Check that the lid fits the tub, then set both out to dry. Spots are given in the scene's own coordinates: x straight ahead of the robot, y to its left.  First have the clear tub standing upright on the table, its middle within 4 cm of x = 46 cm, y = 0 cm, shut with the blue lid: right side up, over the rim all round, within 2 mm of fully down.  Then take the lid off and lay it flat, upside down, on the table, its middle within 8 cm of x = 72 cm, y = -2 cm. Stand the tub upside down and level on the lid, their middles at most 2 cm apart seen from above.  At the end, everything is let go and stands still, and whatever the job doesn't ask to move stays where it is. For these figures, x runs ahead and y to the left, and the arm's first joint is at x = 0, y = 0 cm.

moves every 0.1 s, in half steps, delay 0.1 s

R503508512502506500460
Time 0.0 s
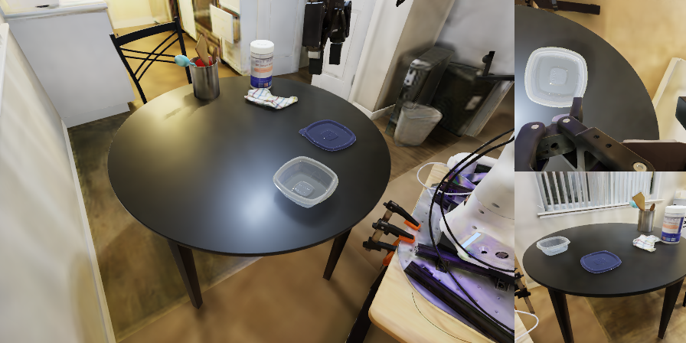C544 R531559371507598479444487418088e640494347

R506516525502512500460
R515538556506526499460
R523558582510538499465
R532580611514550497474
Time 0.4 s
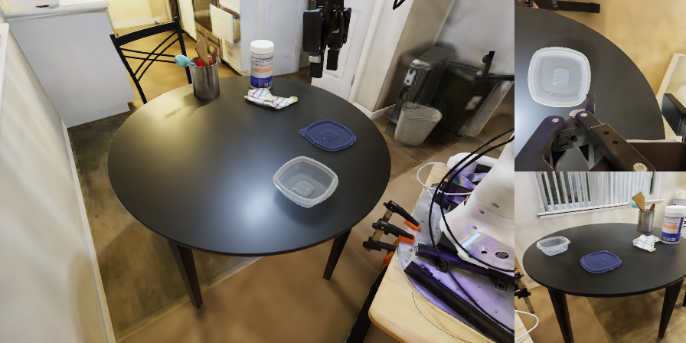C544 R531561374506598480439487422062e640494348

R540594628516558497483
R546600637516564497492
R550602639518568498500
R550602639518568498500
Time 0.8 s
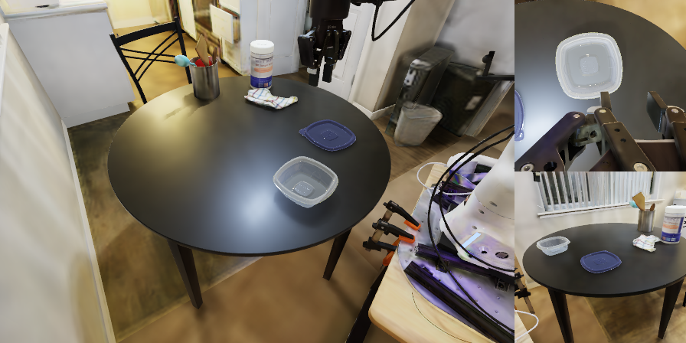C544 R536574394502599485419493441040e640494349

R548602637518568498500
R544602637518568498500
R544602637518568498500
R542602636514568497500
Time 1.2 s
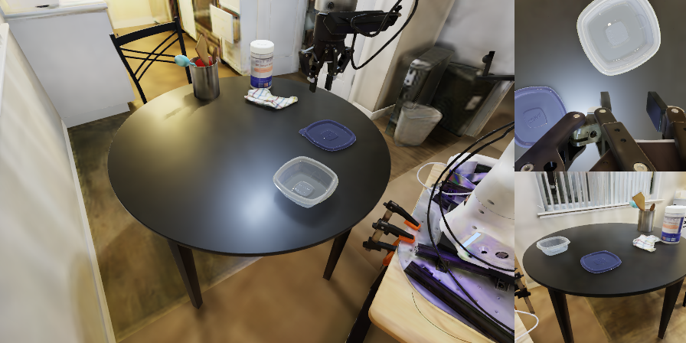C544 R542589415500600493404498472040e638494352

R542602636512568497500
R542602638508570497500
R541602640504570498500
R539602642502568498500
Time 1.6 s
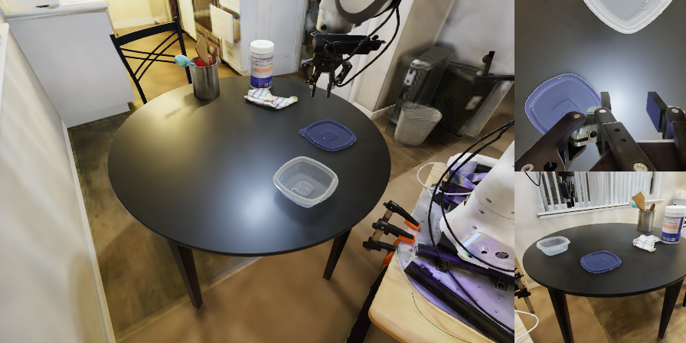C544 R548604435499600499400499506040e632496360

R535600646502568498500
R530600649502568498500
R528600651500568498500
R528602651500568496500
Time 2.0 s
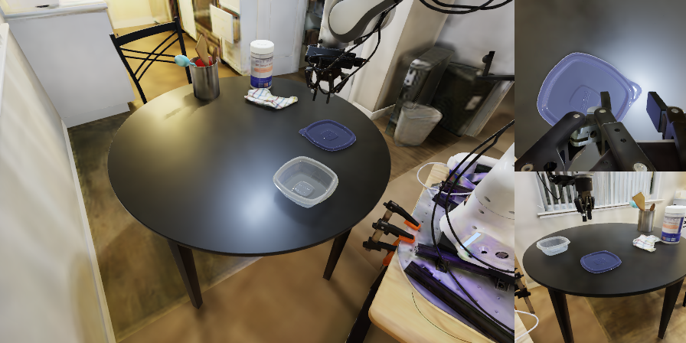C544 R555619455499600499408499540040e624500373

R526602651500570498500
R521606639500564498500
R515608624500560500500
R506614591500548500500
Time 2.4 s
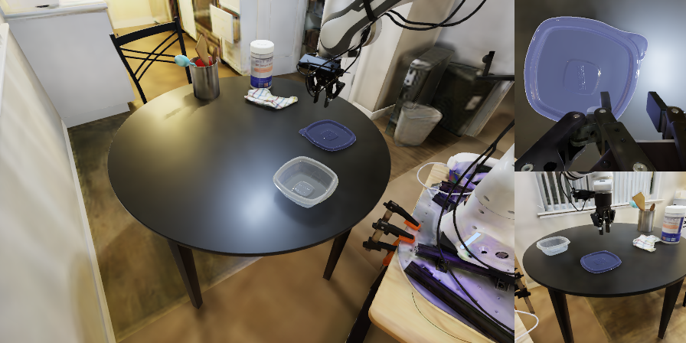C544 R561632474500600500424500565040e617507386

R498618562500538502500
R493600535500526502500
R490580521500518502500
R493544513500512502500
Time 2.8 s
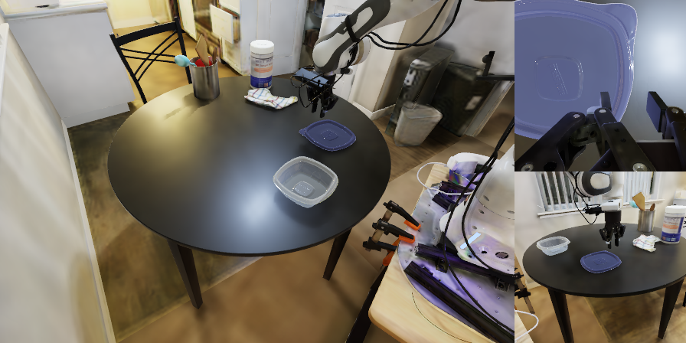C544 R563649484501600500439500579040e610517398

R493518511500508502500
R493500507
R495494506
R498496504
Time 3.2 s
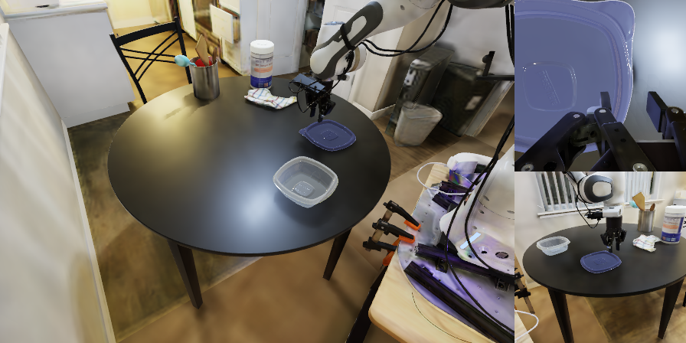C544 R562655485501600500441500581040e608521400

hold
hold
hold
hold
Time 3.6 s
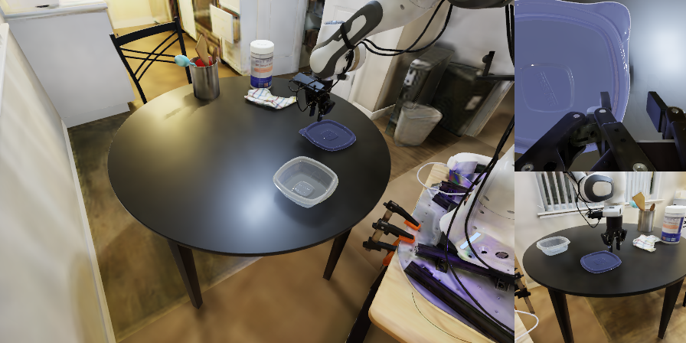C544 R561654485500600500443500582040e608521400

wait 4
R496508498
R492516495
R488526495
R486534495500498500500
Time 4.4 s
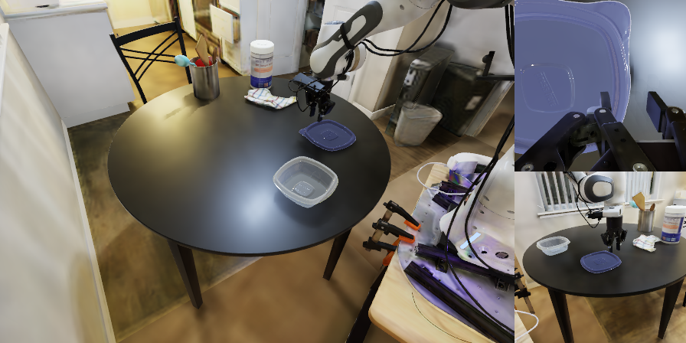C544 R562655485500600500443500582040e608521401

R486536497
R488536501
R490532501
R492528503
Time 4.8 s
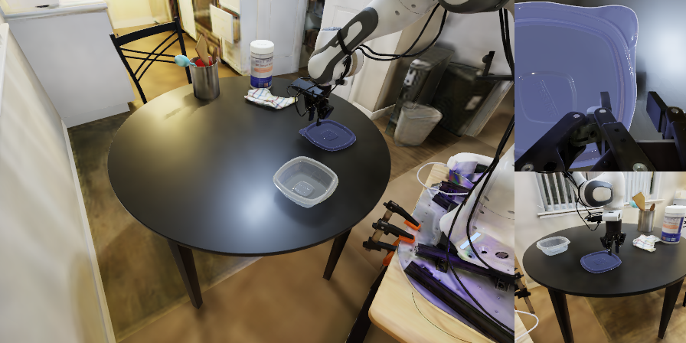C544 R561659484501600499443501582040e607523402

R492520503
R492512503
R492506503
R492504503
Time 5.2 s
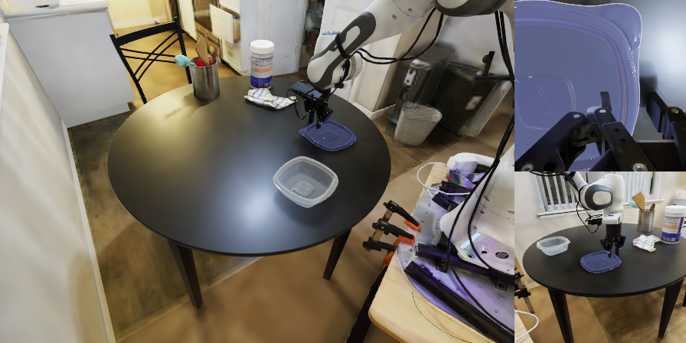C544 R561662484501600499443501582040e606524403

R492504503
R492504503
R492504501502498500460
R494504499502498500460
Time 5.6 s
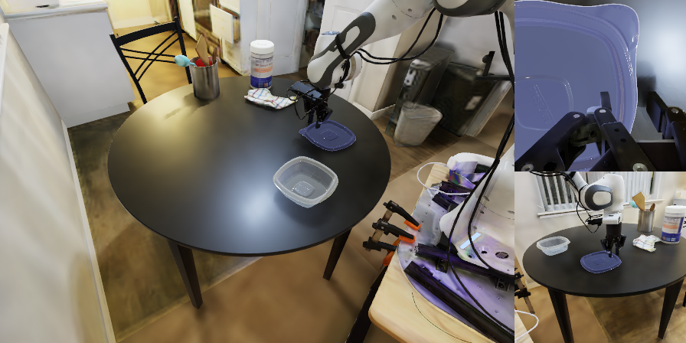C544 R561662484500600499443501582038e606524403

R496502500500498500464
R500500500500500500473
R502500502500500500482
R502500502500500500483
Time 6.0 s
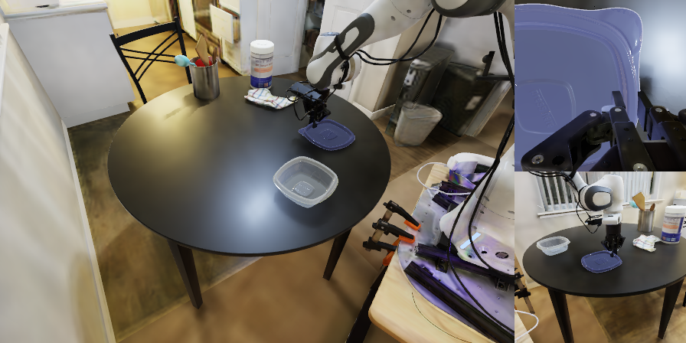C544 R560662484500600500442500582017e606525403

R502500502500500500483
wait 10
R500482498
R500464498
R500420496
R501378490
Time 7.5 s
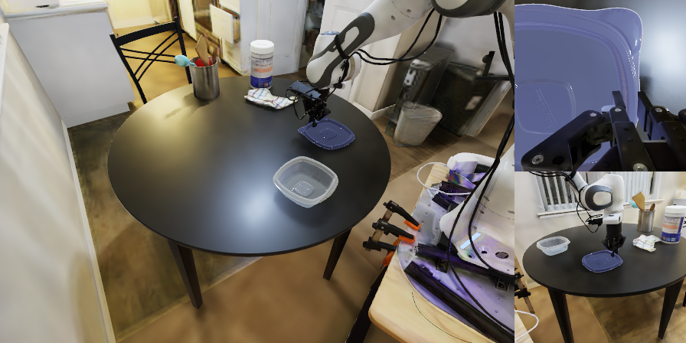C544 R559661485499600501442499582017e606524402

R495358447498480498490
R489354405496464496490
R481390352496444496490
R477430315496434496490
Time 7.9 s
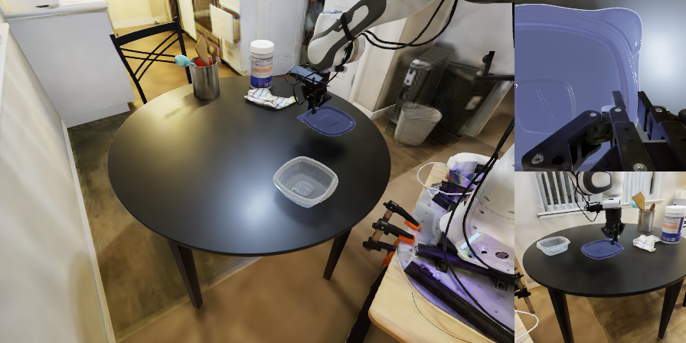C544 R555644483498600501435498576017e609516396

R479462295496426496490
R483478296498424496490
R482482304502422496490
R483482310504422498490
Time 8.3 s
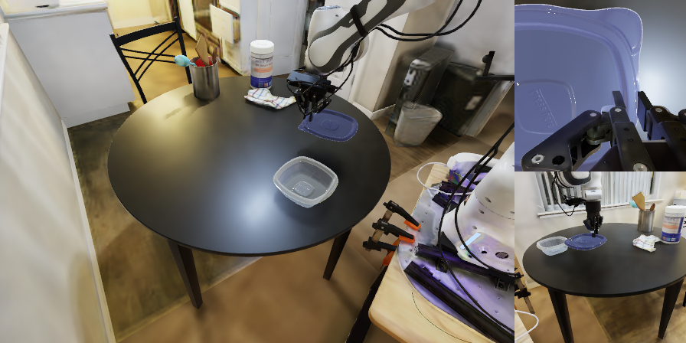C544 R547639456499600498412500548017e613507384

R483480314504422500490
R483480318504422500490
R482478322504422500490
R482478326506420501490
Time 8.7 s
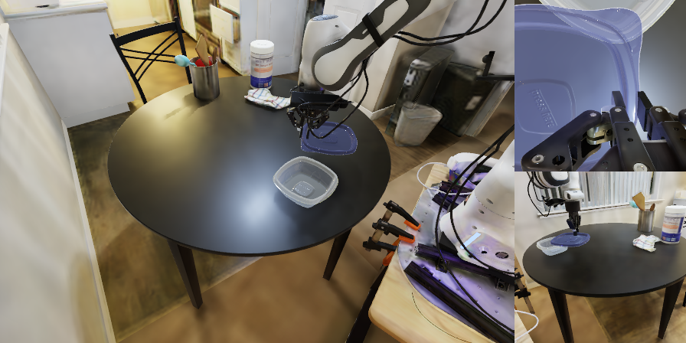C544 R540638429500600497401500510017e616502373

R482480328506420501490
R481480330506422501490
R481482334506422501490
R481482338506422503490
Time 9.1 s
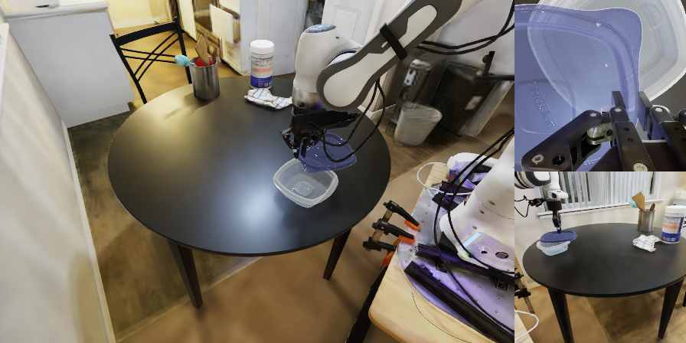C544 R532637402501600497404500471017e617500365

R483484356504430502490
R487486374504438502490
R496486411504452502490
R502488438504464502490
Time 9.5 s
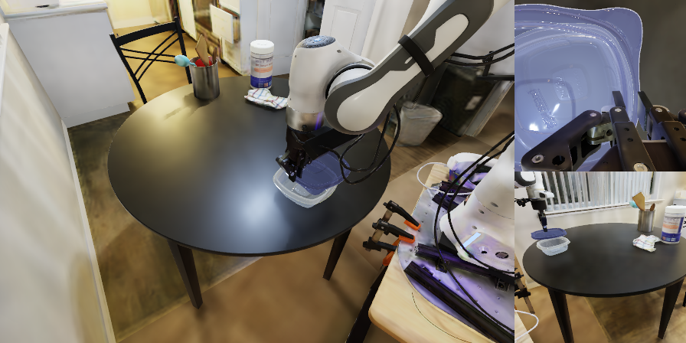C544 R527636379501600498420499440017e618499359

R509490471504478500490
R513490489504488500490
R516490499504494500490
R516490501504496500490
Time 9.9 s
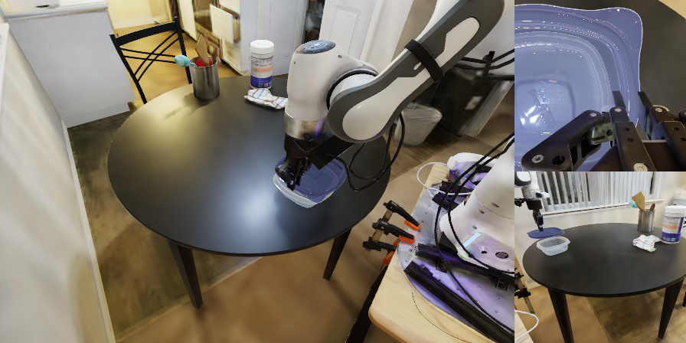C544 R525636373500600498427499432017e618498358

R516490501
R516490501
R516492501
R514492501
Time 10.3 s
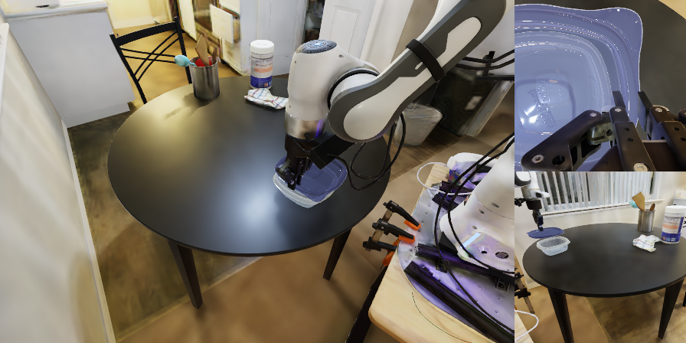C544 R526635373500600498428499431017e618498357

R510496501
R506498503
hold
hold
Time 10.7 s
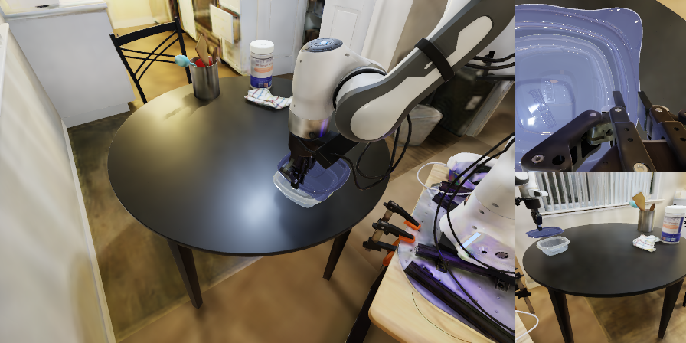C544 R528634373500600499428500430017e620498356

R496502502
R496502500
R496502500
R496502500
R496502500
R496502500
R496502500
R496502500
R496502500
R496502500
R496502500
R496502500
R496502500
R494502499
R496500500
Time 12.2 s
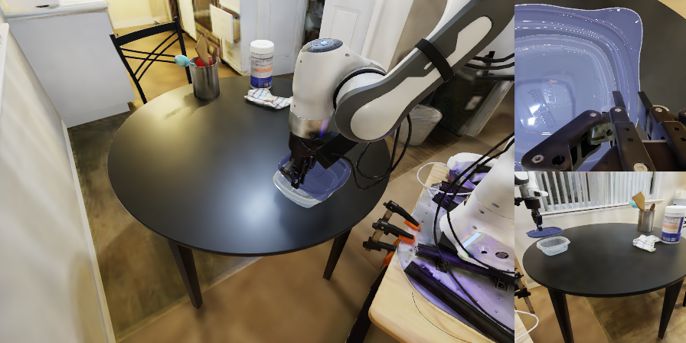C544 R528634373500600499428500431017e620498356

hold
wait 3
R499510506
R497518514
R493536528500498500490
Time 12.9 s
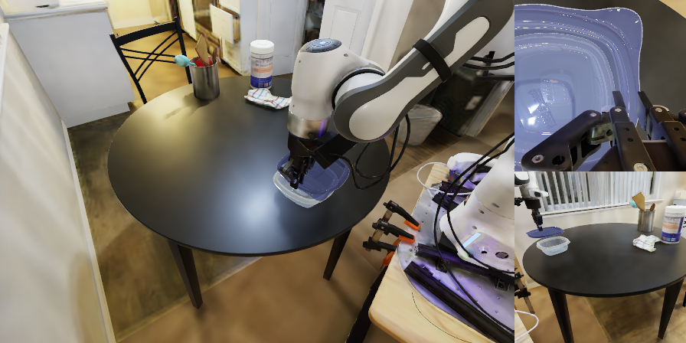C544 R527635373500600499428500431017e619498357

R493550537
R493554535
R491552529
R492544519
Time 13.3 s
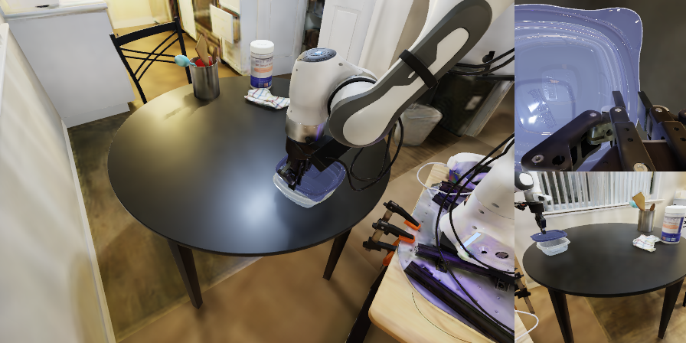C544 R527641378500600500428500430017e615500360

R495536512
R495522508
R497510506
R499502506
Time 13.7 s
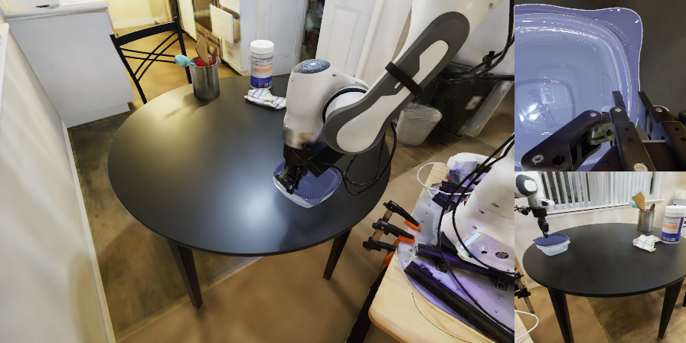C544 R526646379500600499429500430017e611502363

R499498506
R502498504
R502498504
R502498504
R502498504
hold
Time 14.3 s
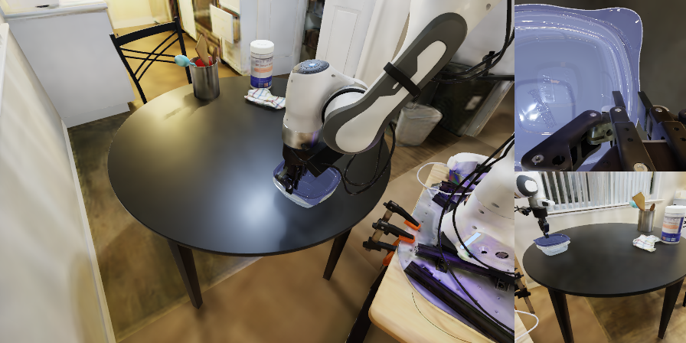C544 R526647380500600499429500430017e610502363

hold
hold
R500498496
hold
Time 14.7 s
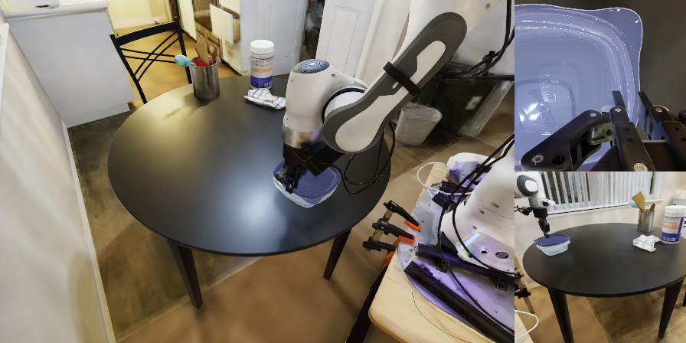C544 R526647380500600499429500430017e610502363

hold
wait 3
R500504500
R500510500
R500514500
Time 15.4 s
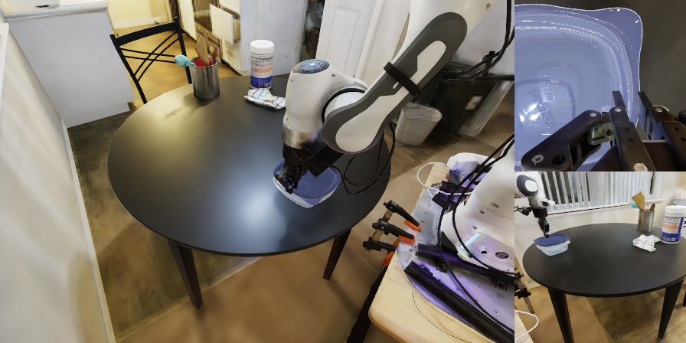C544 R526646380500600499429500430017e610502363

R500518498
R500522498
R502524498
R502522498
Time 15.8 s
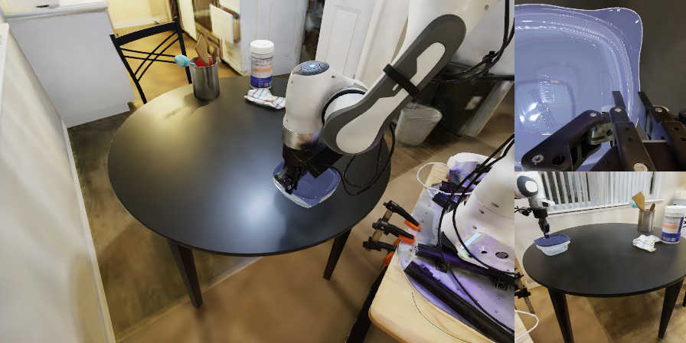C544 R525647380500600500429500430017e610502364

R502518500
R502514500
R502510500
R502510502
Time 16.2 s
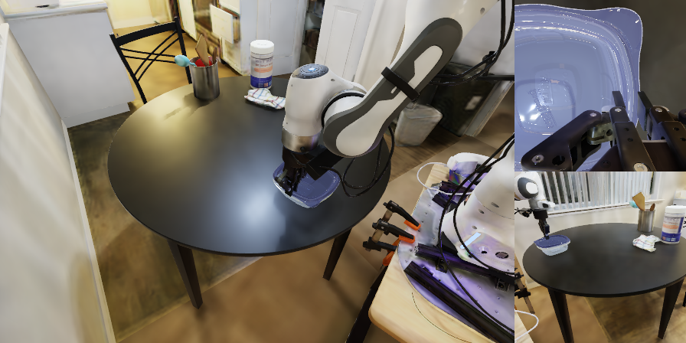C544 R525649379500600499429500430017e609503364

R502508502
R502506502
R500504500
hold
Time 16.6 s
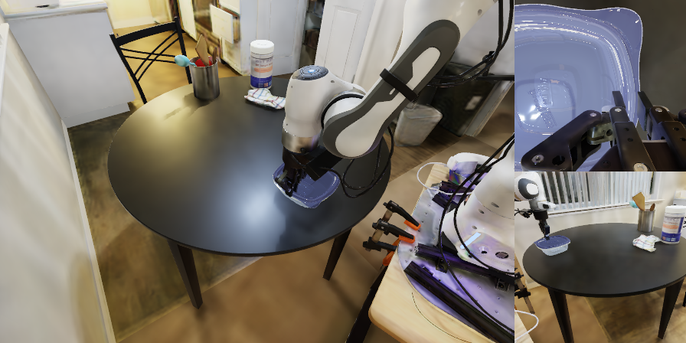C544 R526650380500600499428500430017e608503365

hold
hold
R500502498
R500504498
R503504508
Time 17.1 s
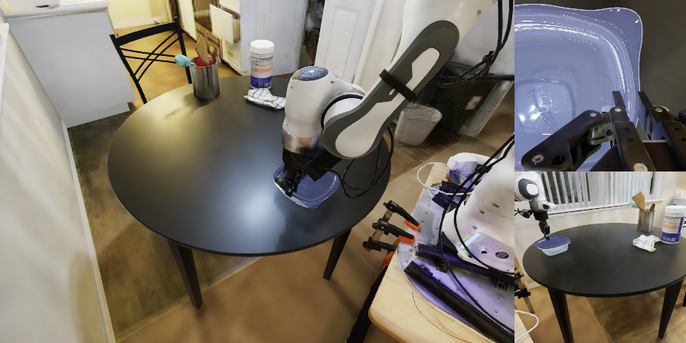C544 R526650380500600499429500430017e608503365

R508504519500502502490
R518504540500504502490
R529502559500506500490
R539502578500506500490
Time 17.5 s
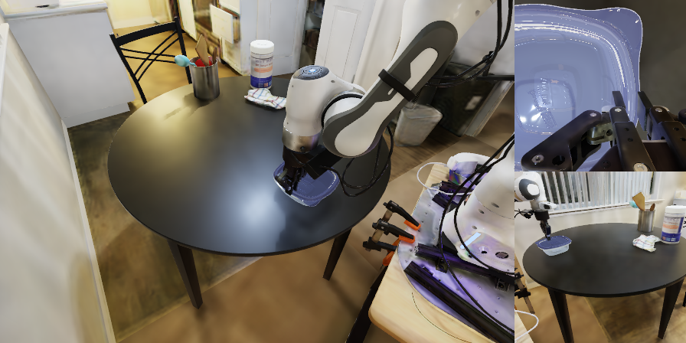C544 R526650383500600500427500431017e608503365

R548500591500506500490
R552500595498506500490
R558500596498508500490
R554500585498508500490
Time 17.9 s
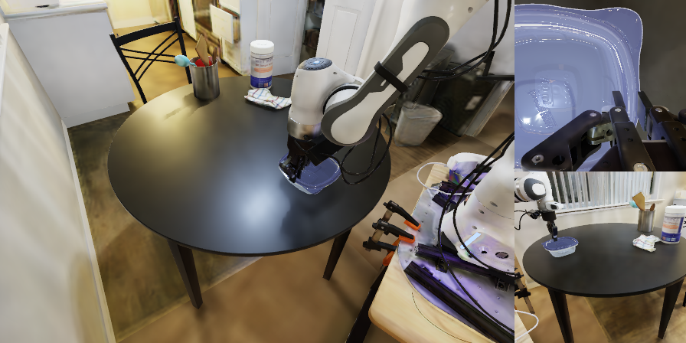C544 R531650396500600501424500435017e610503368

R551500575498506500490
R543500552
R535500535496502500490
R525500516
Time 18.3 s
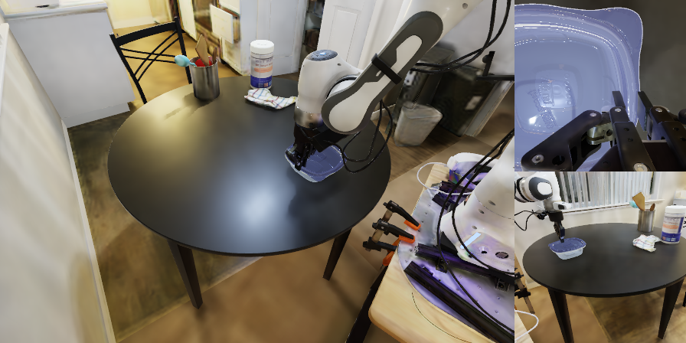C544 R536650408500600502421501438017e611503371

R520500506
R516500499
R514500497
R514500497
R514500497
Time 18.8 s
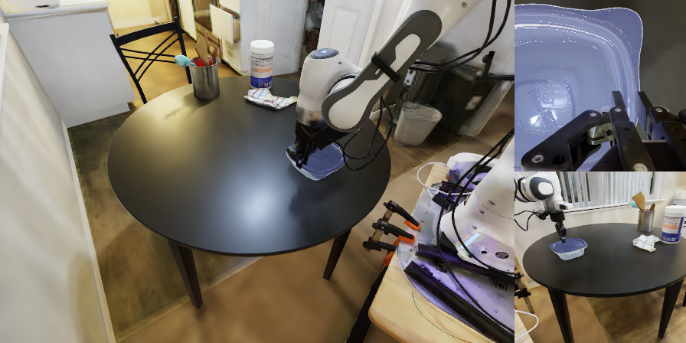C544 R537650410500600501421501439017e612503372

R514500497
R514500497
R511500495
R507500495
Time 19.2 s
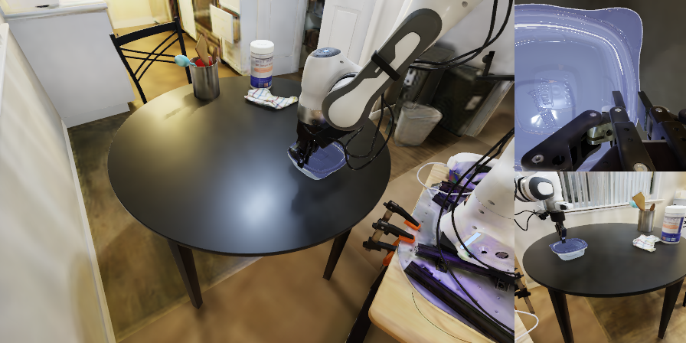C544 R538650410500600500421500438017e612503372

R503500494
R501500494
R499500494
R498500496
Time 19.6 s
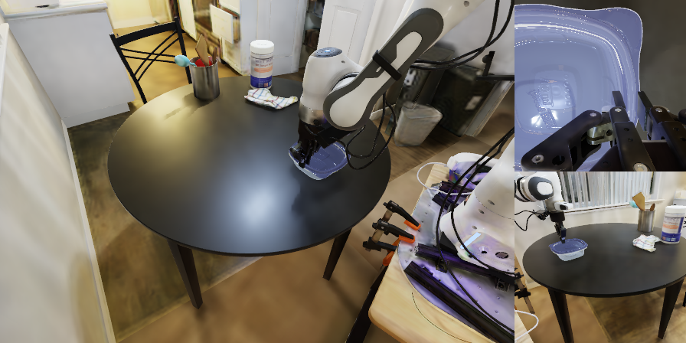C544 R539650410500600500421500438017e613503371

R498500496
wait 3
R498496498500500500514
R498492498500500500513
R498492500500500500513
R500492502500500500505
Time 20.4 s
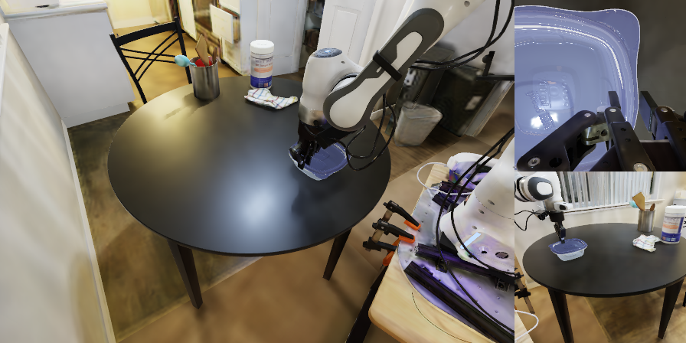C544 R539650409500600499422499438028e613503371

R501478506
R501462508
R509450493519488490500
R514440479538478481500
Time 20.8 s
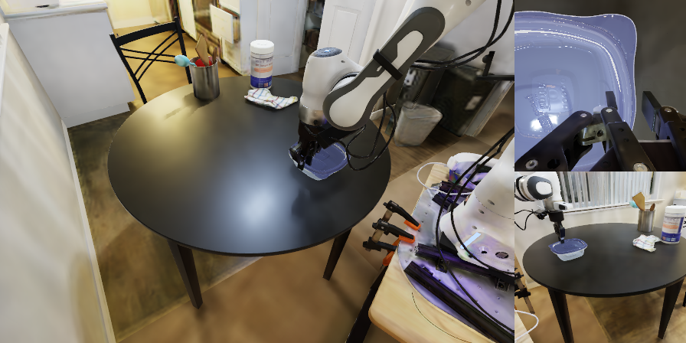C544 R539650408501600499422500438030e613502370

R522448462559466471500
R527456446573462469500
R529466444579458467500
R525470446581456467500
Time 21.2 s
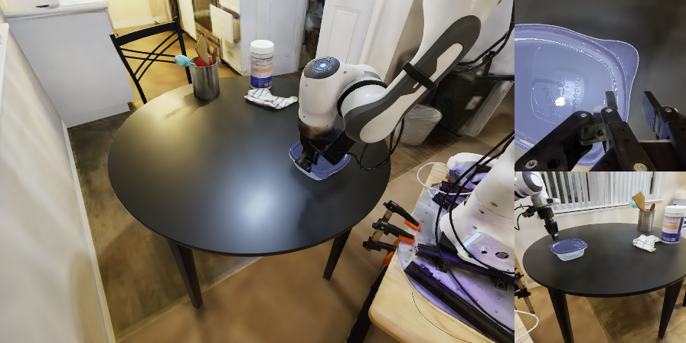C544 R544645401515595527437530428030e615500363

R519472449581454467500
R513472451581454467500
R504482454581452467500
R500494456579452467500
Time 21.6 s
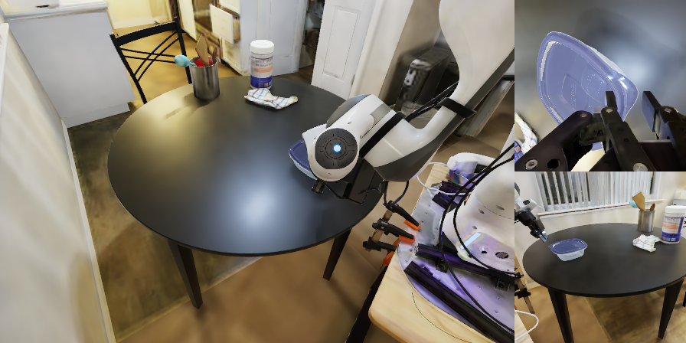C544 R552641392522571566465569437030e612501355

R488524483571454470500
R475550510563460474500
R465562527548470482500
R463564535535480489500
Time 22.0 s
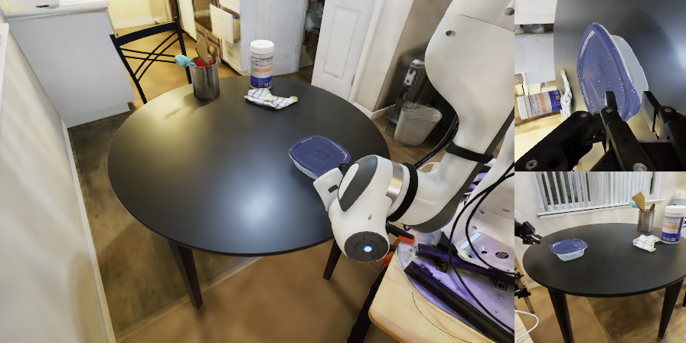C544 R556641388513539591492592462030e598508350

R459548526520488496500
R458528516512492501500
R459510506506494505500
R460502502503496506500
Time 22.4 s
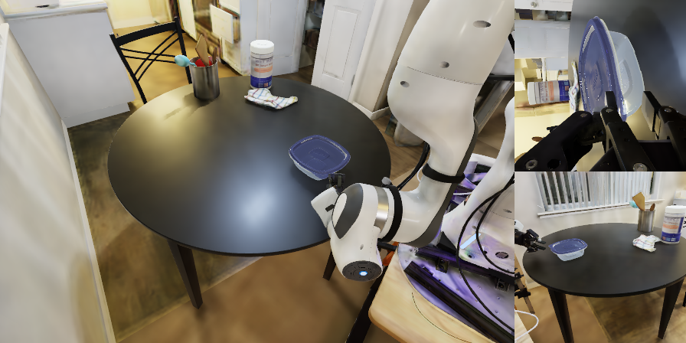C544 R556648392510529595500596471030e587517351

R462500501503496506500
R464500501503496506500
R472502501502496504500
R484506501
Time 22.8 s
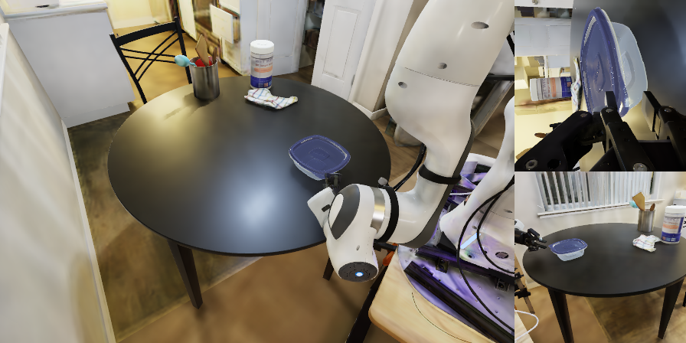C544 R553647392509528596499596472030e586517350

R494506501
R500506502
hold
hold
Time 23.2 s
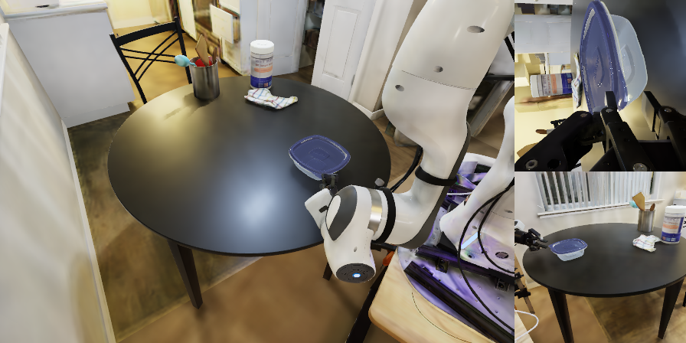C544 R551648392508527596498596473030e585518350

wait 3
R499500508
R499502516500502502500
R498506526
R497508536498506500500
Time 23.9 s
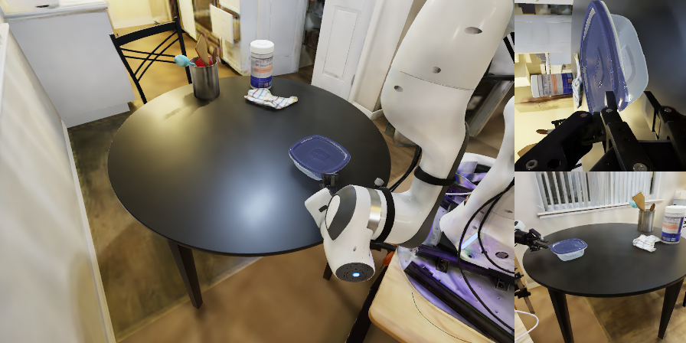C544 R551648393508527596498596473030e585519350

R497512534498506500500
R497514530496506500500
R498516520496504500500
R499516510494502497500
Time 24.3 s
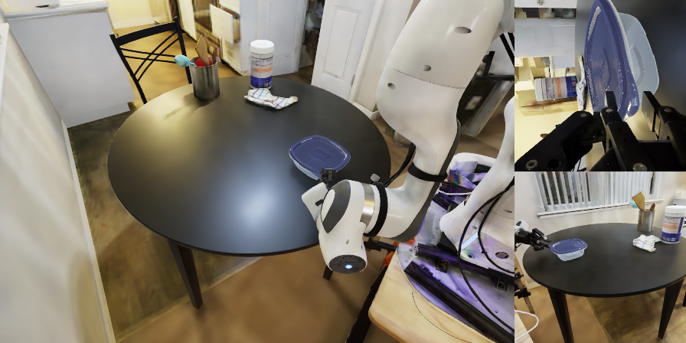C544 R551648398510525596497597475030e585519351

R500514504494502497500
R500514502494502499500
R500512502494502499500
R500512502494502499500
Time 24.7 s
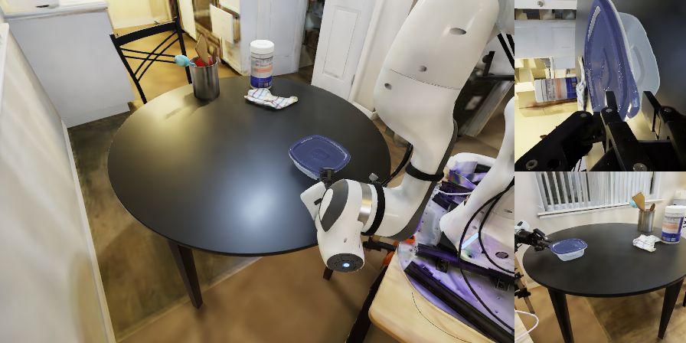C544 R551648398510525596497597475030e584520352

R500510502494500497470
R500506500496500498470
R500504500498500498474
R500500498500500498483
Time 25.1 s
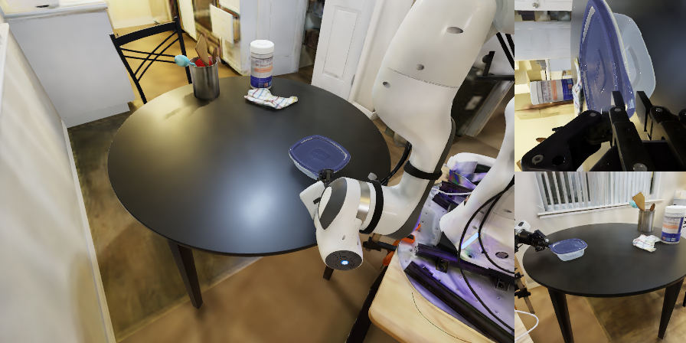C544 R551650399511527596496596473013e584520352

R500500498500500498492
R500500498500500498495
R500500498500500498495
R500500498500500500495
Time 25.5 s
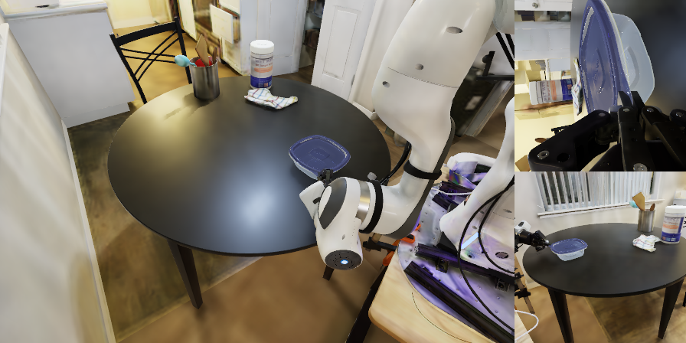C544 R551650399511528596497596473005e584520353

hold
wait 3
R500488498510500499495
R500478498520500498495
R500462498532500497495
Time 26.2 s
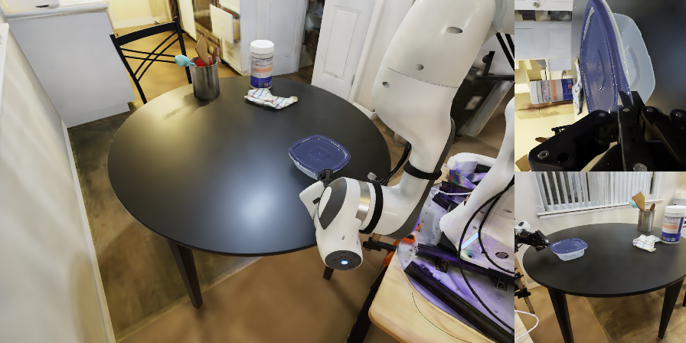C544 R551649399511526596497597474005e584520352

R500452496539500496496
R501432494532500499497
R503416494522502502500
R504412498514502503500
